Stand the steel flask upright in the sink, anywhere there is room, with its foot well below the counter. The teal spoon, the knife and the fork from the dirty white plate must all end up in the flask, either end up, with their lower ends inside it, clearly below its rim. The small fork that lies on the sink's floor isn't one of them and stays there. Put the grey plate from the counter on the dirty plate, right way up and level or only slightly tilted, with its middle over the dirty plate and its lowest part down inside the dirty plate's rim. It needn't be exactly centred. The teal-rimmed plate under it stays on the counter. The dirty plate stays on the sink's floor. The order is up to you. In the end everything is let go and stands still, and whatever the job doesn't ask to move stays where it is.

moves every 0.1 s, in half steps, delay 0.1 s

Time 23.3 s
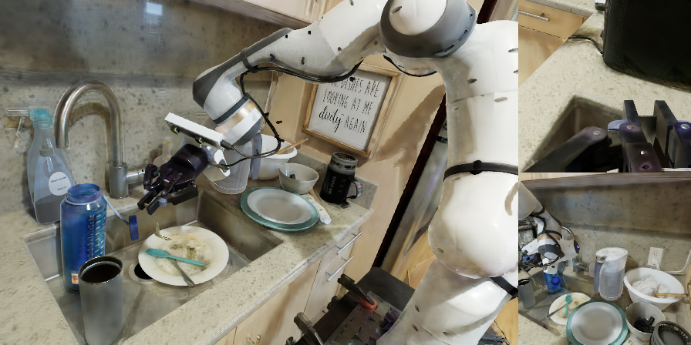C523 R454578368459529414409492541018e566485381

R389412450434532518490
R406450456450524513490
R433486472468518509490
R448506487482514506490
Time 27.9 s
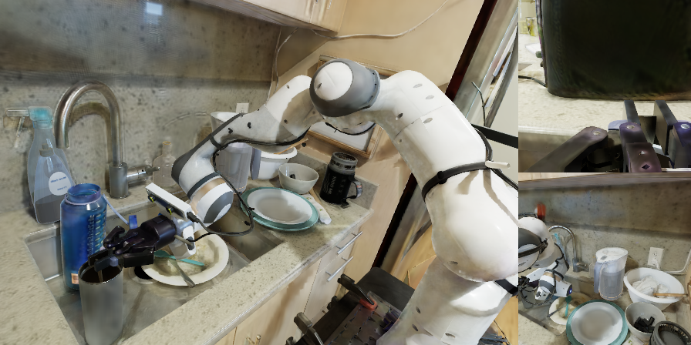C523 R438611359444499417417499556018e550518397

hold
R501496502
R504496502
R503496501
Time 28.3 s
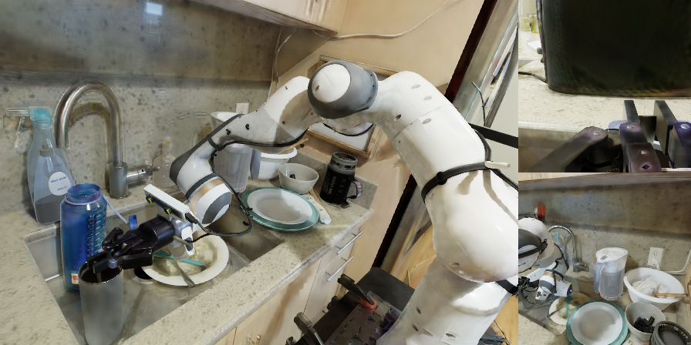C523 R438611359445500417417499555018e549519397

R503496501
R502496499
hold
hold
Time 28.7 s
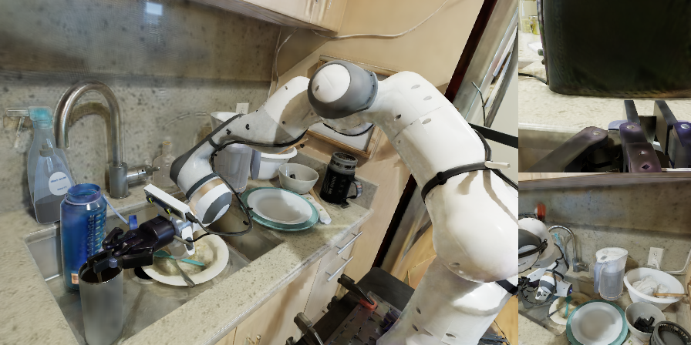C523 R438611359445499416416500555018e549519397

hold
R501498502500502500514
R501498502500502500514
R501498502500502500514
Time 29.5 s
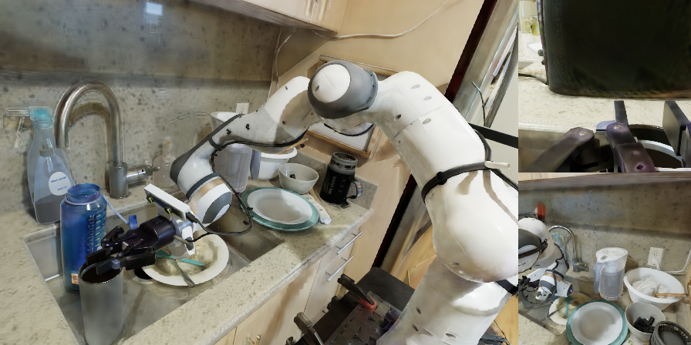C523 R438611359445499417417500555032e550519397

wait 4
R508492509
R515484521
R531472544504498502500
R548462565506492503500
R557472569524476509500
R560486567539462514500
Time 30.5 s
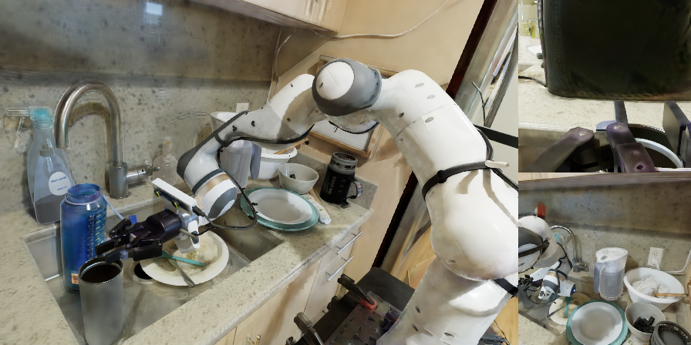C523 R443607367446499416416496554032e552517398

R552502560553450520500
R540512553563442523500
R537526550567438528500
R534534550570436528500
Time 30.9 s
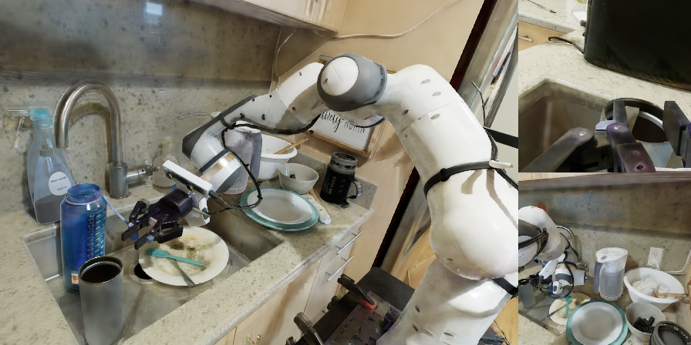C523 R451607376466519408407476529032e553514398

R535546556568434529505
R540552564568432529505
R547562575568432529500
R551568582566432529500
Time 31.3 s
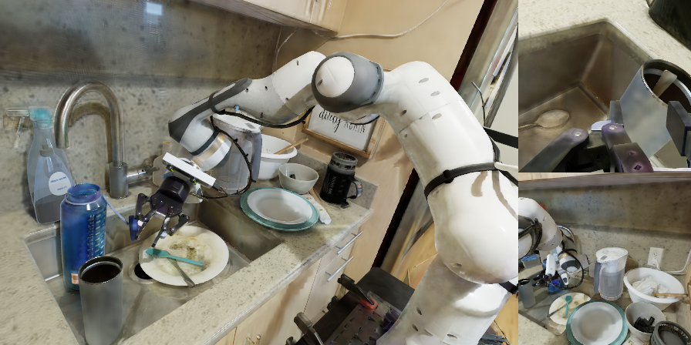C523 R457613383490547412409460489037e550513394

R553576590566432529500
R552584595566432529500
R551588598568432529500
R553588597568432529500
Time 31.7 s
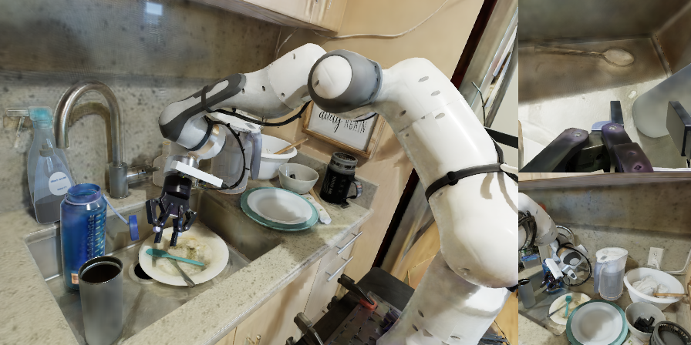C523 R465624396507571430424458450037e547511390

R557584592568432529500
R562576589567432530500
R563568583566430529500
R566562580566430529500
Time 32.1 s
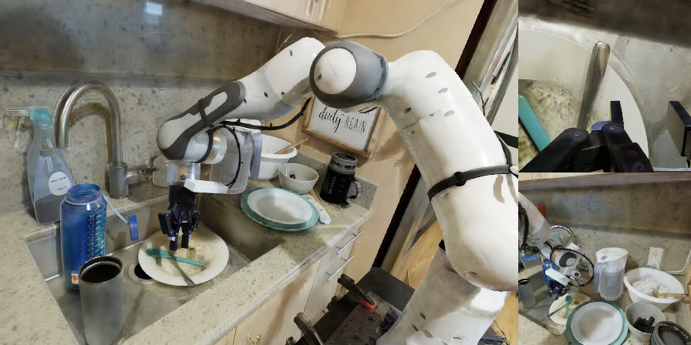C523 R472638410511591461450471418037e547506386

R561552568562434526500
R555542558555440523500
R544526539542452517500
R531514526531462514500
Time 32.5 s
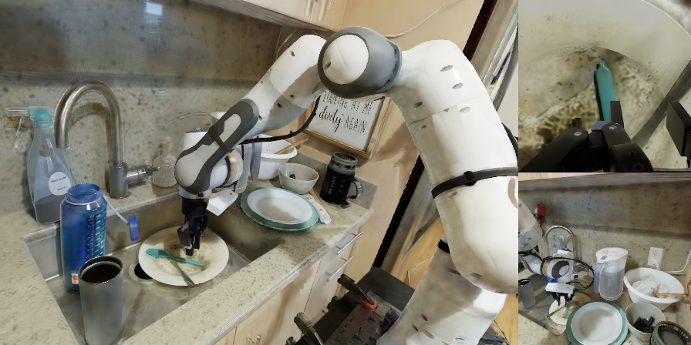C523 R479647420506599490476492403037e548501382

R516500516520472507500
R505492509512480505500
R499488505508484502500
R494488506506488503500
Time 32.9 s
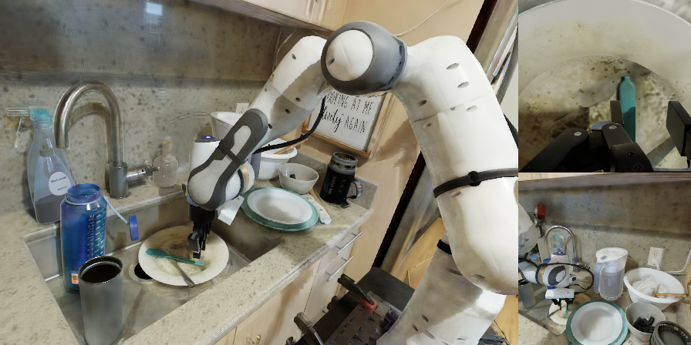C523 R482648421504600496483497402037e548499380

R494492506505488501500
R496494505505488501500
R496496505504490500500
R497498502504494500500
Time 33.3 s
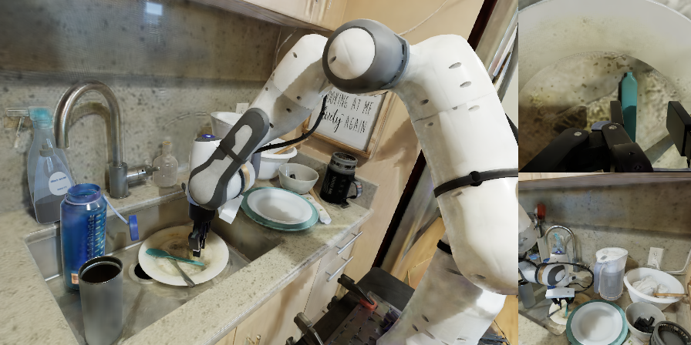C523 R481647422503600498487499401037e548499380

R498498501
hold
hold
hold
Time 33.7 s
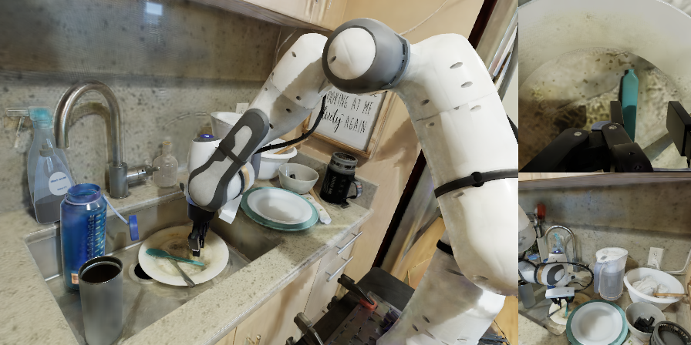C523 R481647422503600500488500401037e548498379

hold
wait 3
R503512501
R505524501
R509544504
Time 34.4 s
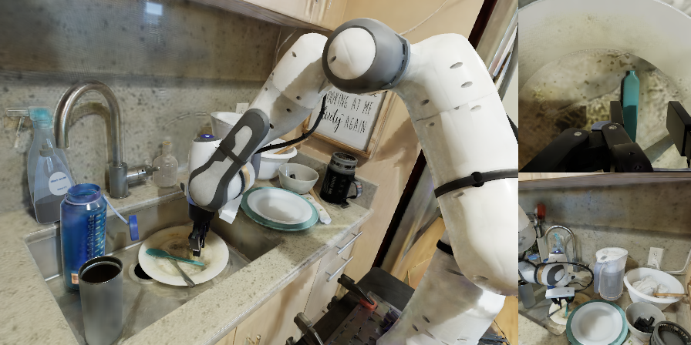C523 R482647422504600500488500401037e548499379

R512564505
R508574505
R503576505
R499568505
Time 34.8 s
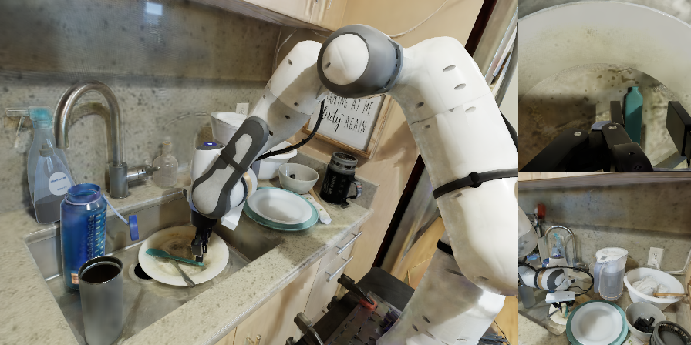C523 R484654422504600500488500401037e546501380

R492558507
R487546510
R484536512
R484528512
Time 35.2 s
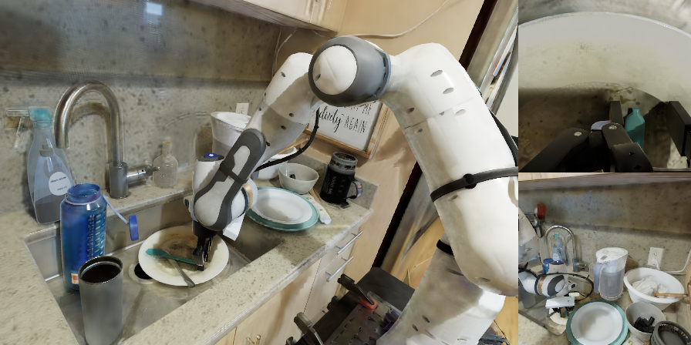C523 R485660421504600500488500401037e545505382

R484522512
R486518511
R486518511
R487518510
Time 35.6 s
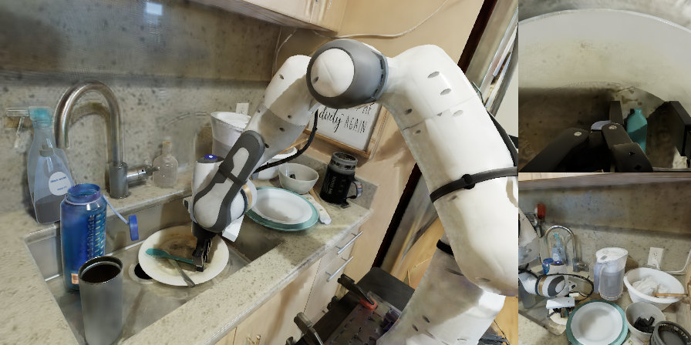C523 R485660421504600500488500401037e544506382

R489518509
R492514507
R498512504
R502510499
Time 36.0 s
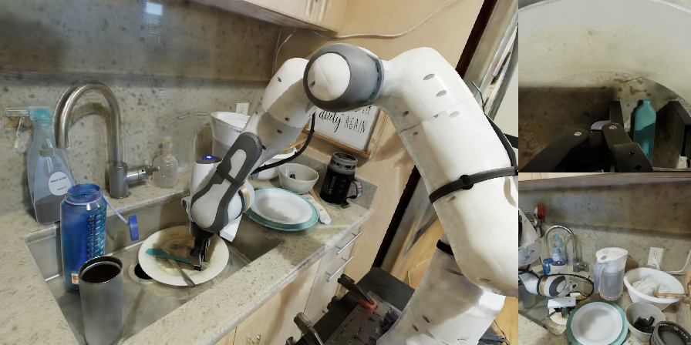C523 R483661423503600500488501401037e543507383

R505510497
R505510497
R505510497
R505510497497500499464
R505510497497500499464
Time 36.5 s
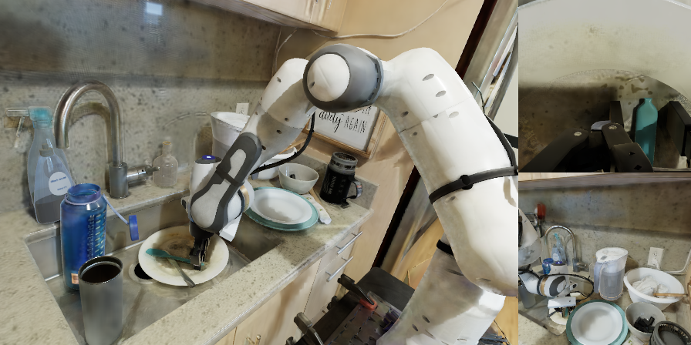C523 R483661423503600500488501401034e543507383

R505510497497500499466
R507508496496500498476
R508508498496500498486
R508508498498500497487
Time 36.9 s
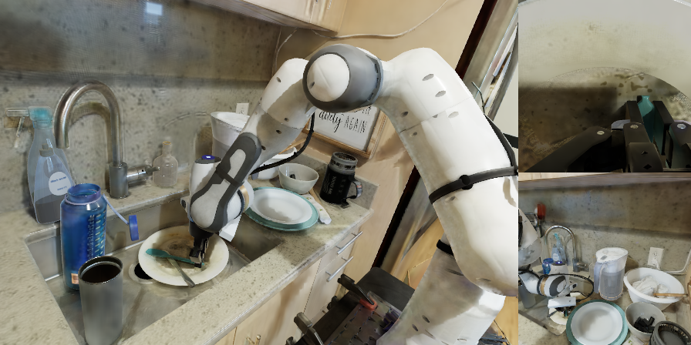C523 R483661423503600500488501401014e544507383

R508508498496500498487
R508508498496500498487
R508508498
R508508498
R508508498
R508508498
R507490496
R507474496
R506430490495506499490
R502388485490510499490
R493334465479528501490
R488294444470546504490
R487272427461558505490
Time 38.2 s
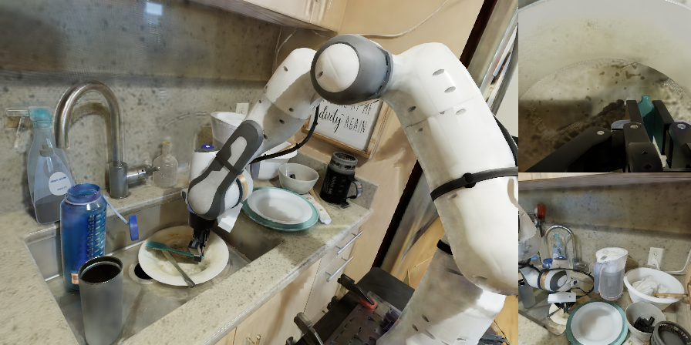C523 R480649422503600493479494403014e548500381

R491266415457564507490
R493278406455566503490
R493294402456568500490
R487316396459570497490
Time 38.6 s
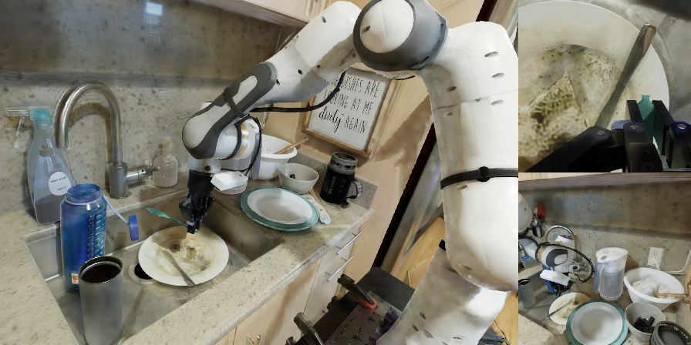C523 R476618413495596473449474418014e559487376

R478332392459572494490
R470350386461574488490
R463362382459576485490
R454380379460578480490
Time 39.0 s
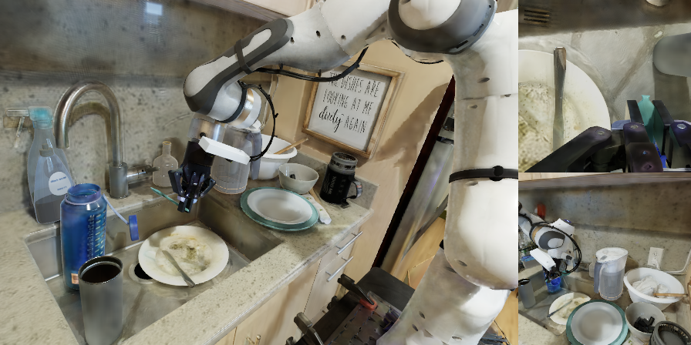C523 R469598400486590458423463448014e565480370

R446392377458580476490
R438402376457578474490
R437408377454576474490
R438412388446568476490
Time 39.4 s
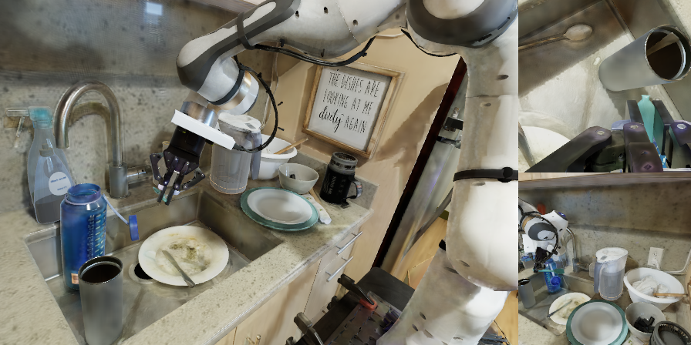C523 R459586385477582448406467489014e566477366

R442414397441564479490
R445418412434554486490
R448422424427548490490
R450426435420540498490
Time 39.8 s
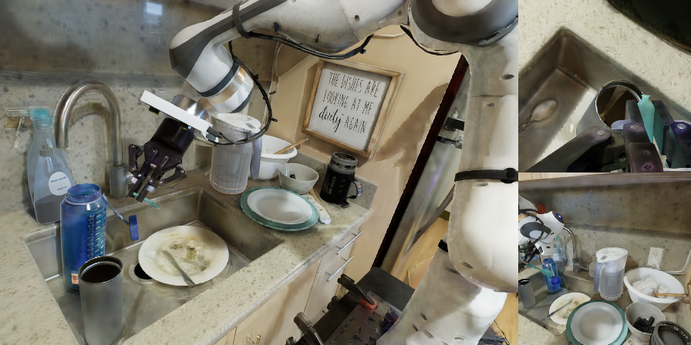C523 R450577372466566433406477525014e566478365

R450430446414536504490
R450436455412532508490
R451438460411530511490
R450458455429522510490
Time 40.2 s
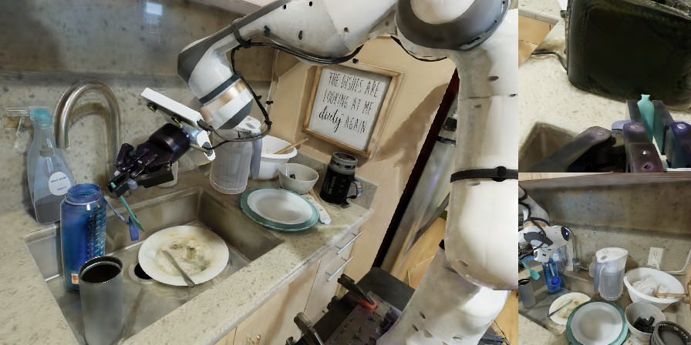C523 R444571365452534419413491548014e563481370

R452476450445516509490
R461488449467508508490
R468490454481504507490
R477482469490502506490
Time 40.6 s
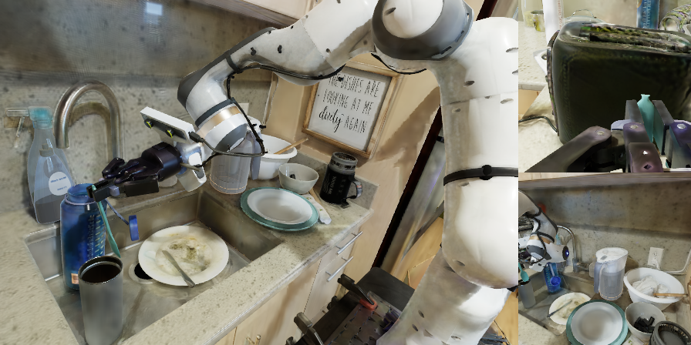C523 R438573359446516417416501554014e559486375

R484474484496502505490
R488472491499502505490
R490470492
R492472491
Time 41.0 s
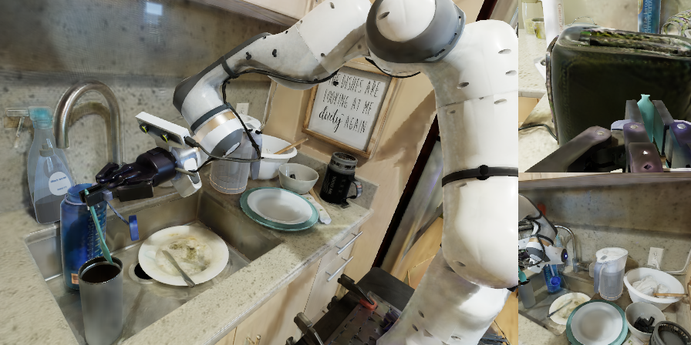C523 R437573358446514417416501554014e558487376

R494474490
R497478490
R500482493
R504488495
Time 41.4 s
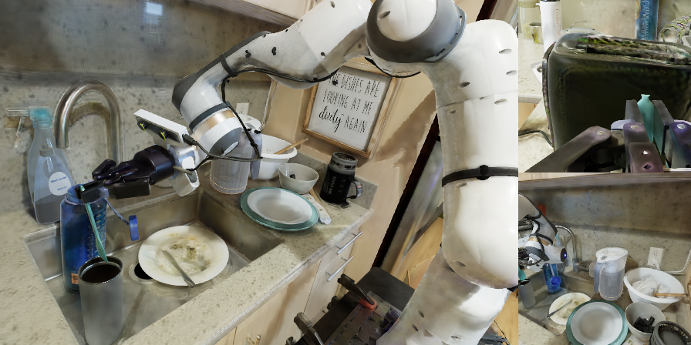C523 R436570357446512417416500555014e558487375

R505492497
R508498498
R508502498
R508504498
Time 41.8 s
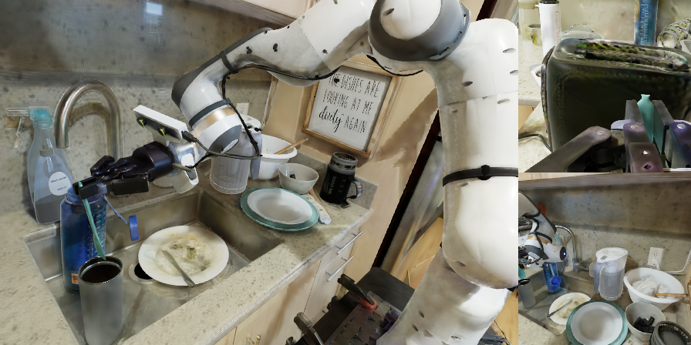C523 R436569357445513417416499555014e559486375

R506504499
R504502502
hold
hold
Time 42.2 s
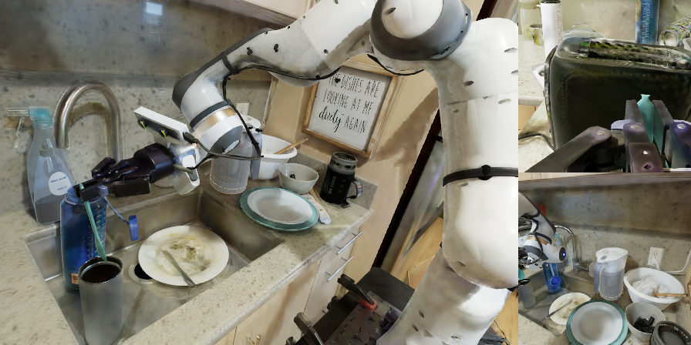C523 R436570357445513417416500555014e559486375

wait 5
R499506498
R499512498
R496532498502500503490
R492548498503500505490
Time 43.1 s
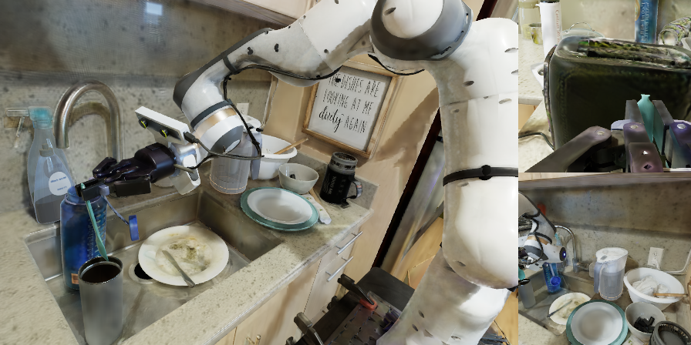C523 R437570357445513417417499555014e559486375

R491572501503500505490
R486590504503502505490
R486608508
R487618513
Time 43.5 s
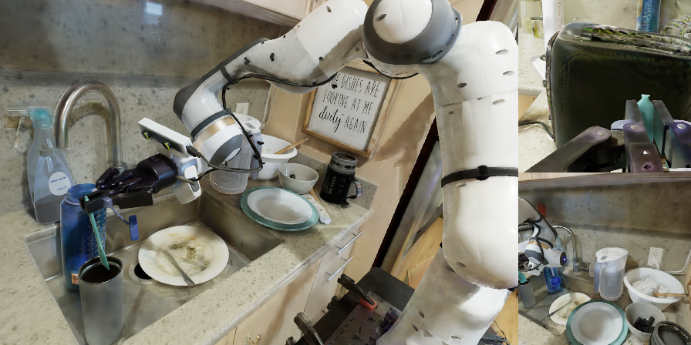C523 R438579357445512417416496555014e556489377

R484622516
R481624518
R480622517
R481620516
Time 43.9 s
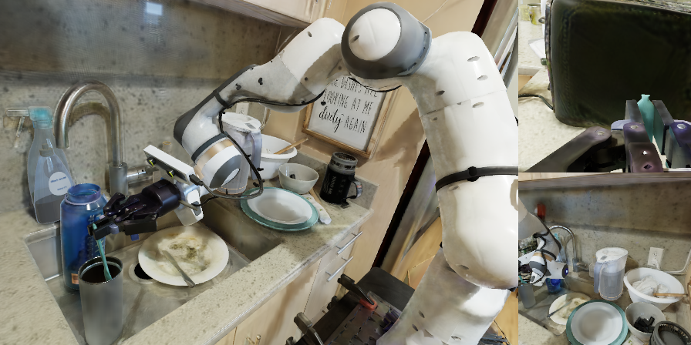C523 R440594358444512418417496556014e552497382

R483610510501498497490
R483602507499498494490
R484584505500496493490
R485568502501496495490
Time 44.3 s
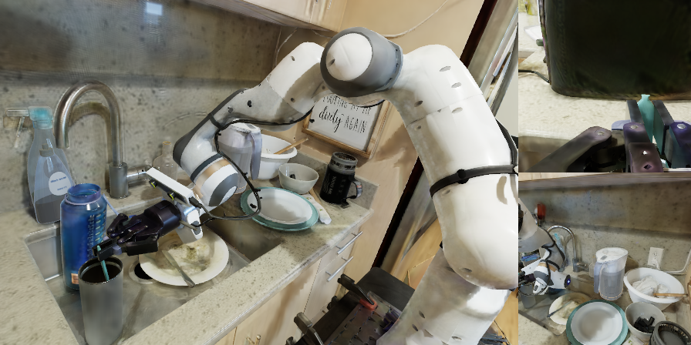C523 R440606359443511418418499557014e548505386

R487548501502496496490
R487534501503496498490
R487526501505496497490
R488524500506496499490
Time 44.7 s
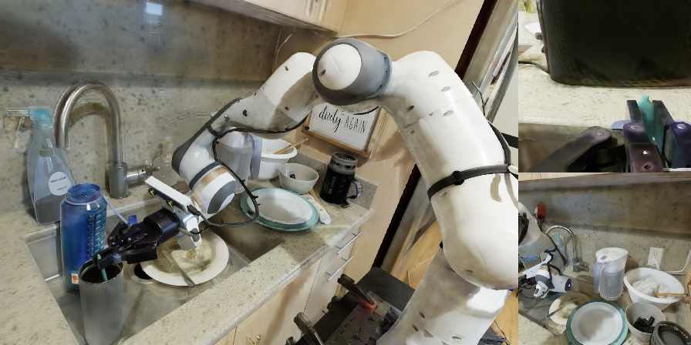C523 R440609360443510418418500557014e547508387

R488524500505496497490
R490524499505496497490
R490522499
R493518500
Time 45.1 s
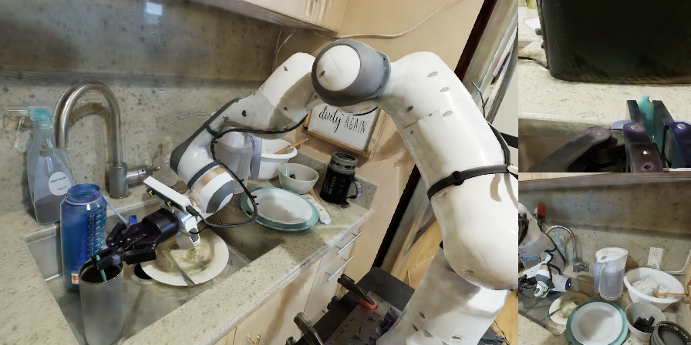C523 R439611359444512418417499556014e546509387

R496512500
R497504502
hold
R501496502
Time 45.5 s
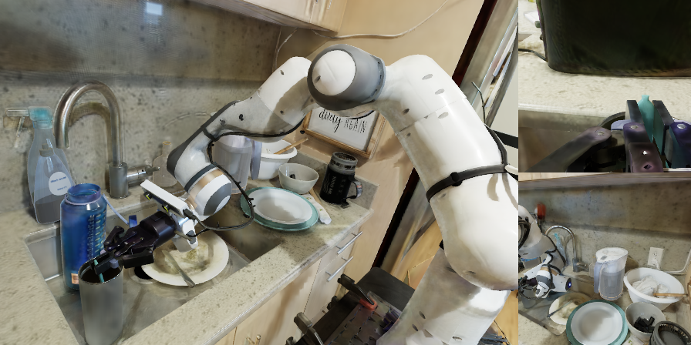C523 R438613359445513418417499556014e545510387

R503494501
R503496501
R503496498
R503496498
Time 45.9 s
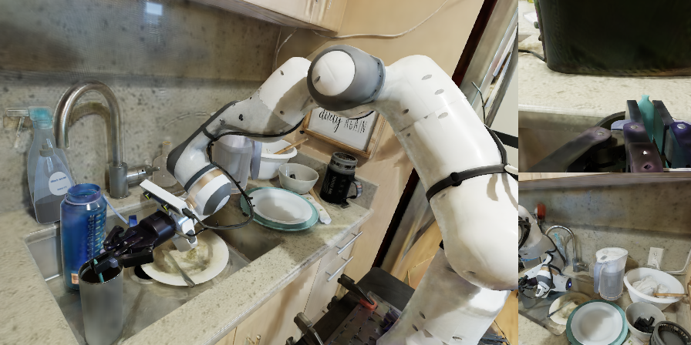C523 R438612360445513418417500556014e545510387

R504496500
R503496498
R503496498
R503496498
R503496498
R503496498
R503496498
R503496498
R503496498
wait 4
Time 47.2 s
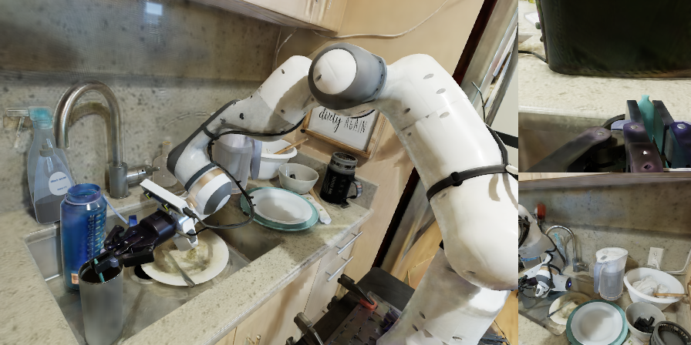C523 R439612359445513418417500555014e545510387

hold
hold
R499500503498500501518
R499500503498500501518
R499500503498500501518
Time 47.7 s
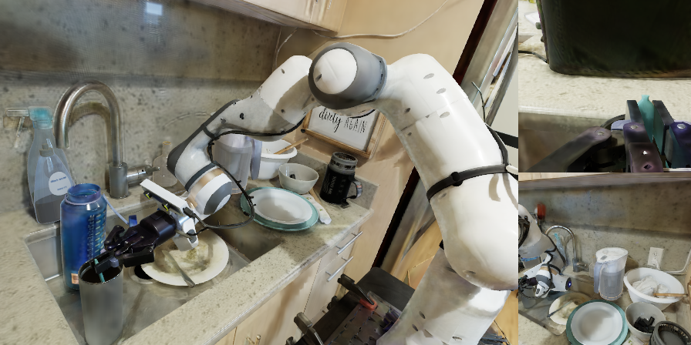C523 R439612359445513418417500556022e545510387

R498500501498500501509
hold
hold
hold
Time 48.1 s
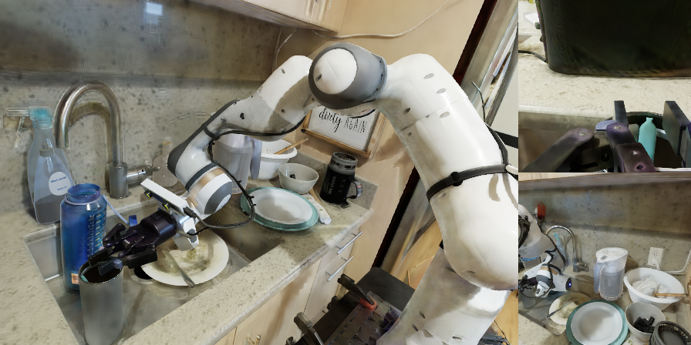C523 R439612359445513418417500556032e546510388

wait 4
R507496512
R513490522
R530476547504496500500
R546466566509494499500
R557464569528480500500
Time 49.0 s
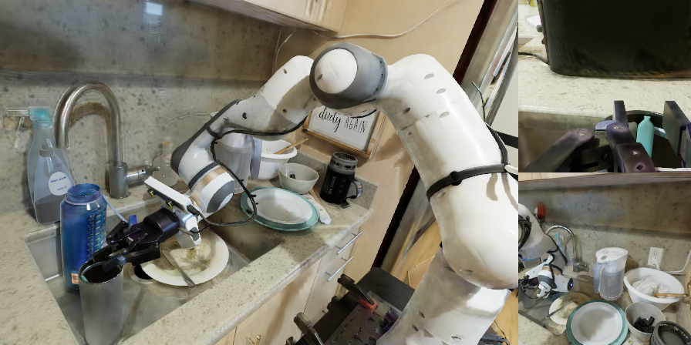C523 R441611364445512417416499555032e547508388

R559464565546468499500
R559480553562458498505
R554494545572452499505
R554524545577448501500
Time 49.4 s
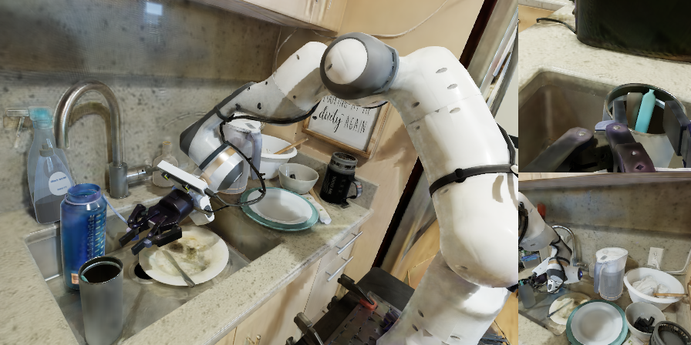C523 R452608373461532414408488537037e551503387

R555552549579448504500
R555570554581446508500
R558578559580446509500
R560578562579444511500
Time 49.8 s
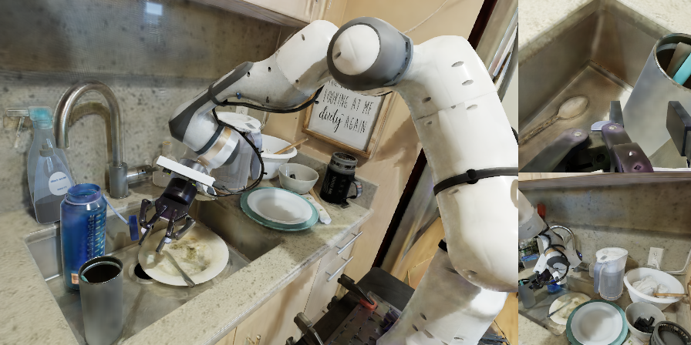C523 R461617381483563424402480506037e550498381

R563574563579444511500
R564570562579442511500
R565566559579442511500
R563562556577442512500
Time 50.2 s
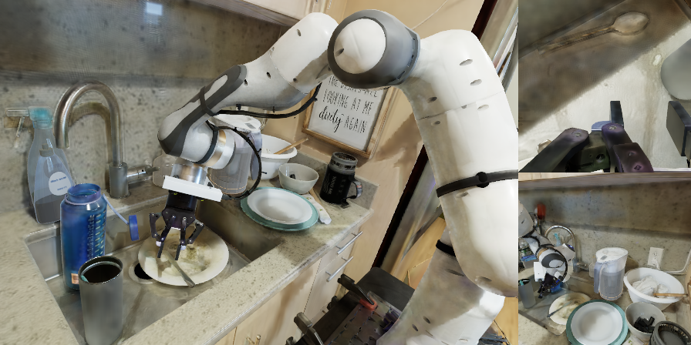C523 R469630390498587450406481472037e547495374

R563558556577442512500
R557550550570446512500
R553542546564450511500
R539524535549460508500
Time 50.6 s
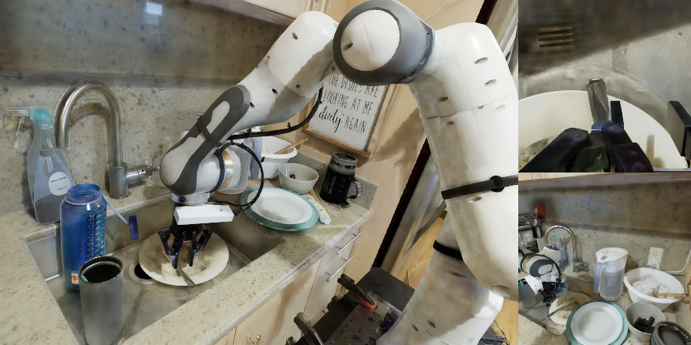C523 R475641397502598480416491447037e545493367

R530510527537468508500
R516494519522480506500
R506484515513486506500
R500480512508490505500
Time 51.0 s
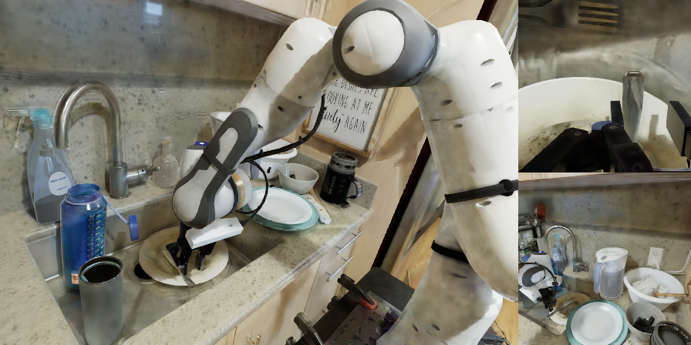C523 R480646400502600497423500436037e544493363

R499478510508492505500
R500478507506492503500
R499480505506492503500
R499482503504492502500
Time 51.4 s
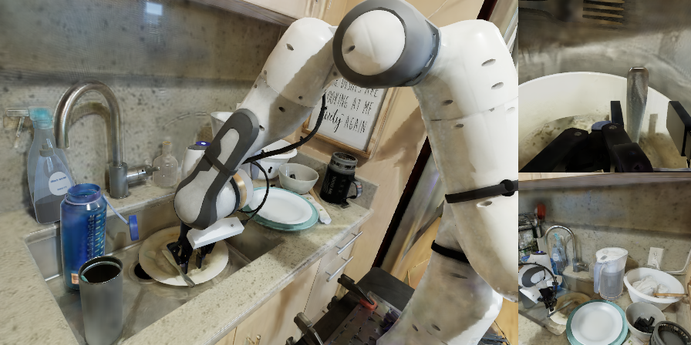C523 R480645401501600499424500435037e544492362

R500486500502494503500
R502492499
R503498501
hold
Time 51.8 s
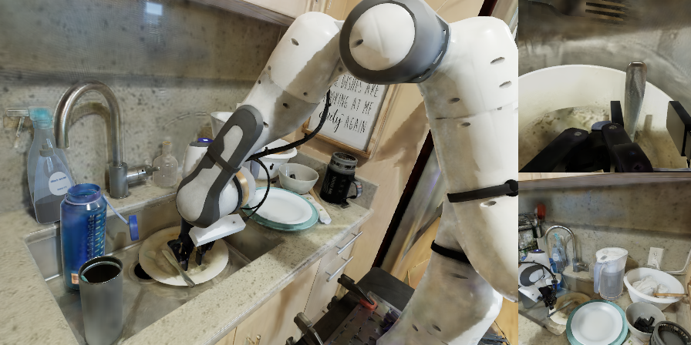C523 R480642401500600500426500433037e545491361

R498504501
R497504502
R497504502
R497504502
R497504502
R497504502
R497504502
R497504502
R497504502
R497504502
R497504502
R496504500
R496504500
R496502500
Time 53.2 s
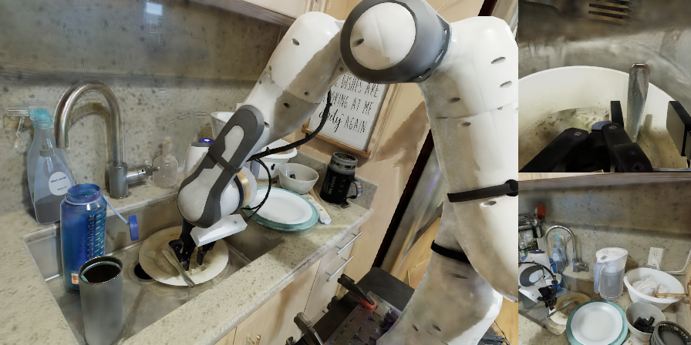C523 R480643401500600500426500433037e545491361

R496502500
R497500499
hold
hold
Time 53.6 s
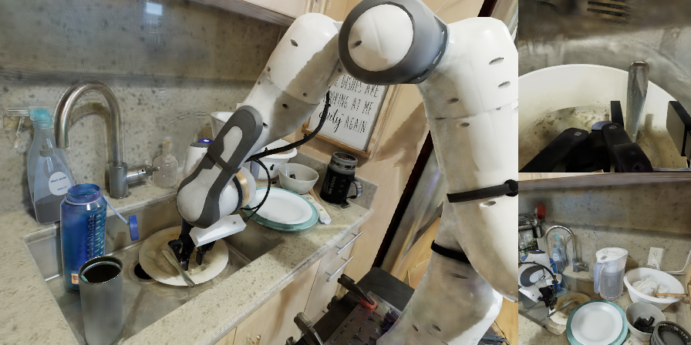C523 R480643402500600500426500433037e544492361

hold
R500510493499502498500
R503522489499504498500
R504542486499506498500
R504558484500508500500
R502564487502508499500
R500562493502506499500
